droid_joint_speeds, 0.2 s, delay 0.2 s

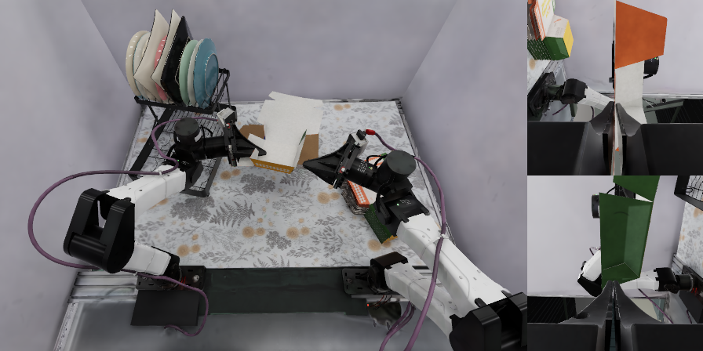R joints 18 50 31 21 -44 94, 216 -82 319, 47 88 2, 0 3 -100, 0. L joints -20 83 45 37 60 -90, 273 34 286, 19 -98 -1, 2 0 100, 2. Camera -140 6 849, 52 3 -86, 2 -100 -2

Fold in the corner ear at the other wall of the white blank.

[0.08, 0.03, 0.04, -0.04, 0.11, 0.00, 1.00, 0.00, 0.00, 0.00, 0.00, 0.00, 0.00, 1.00]
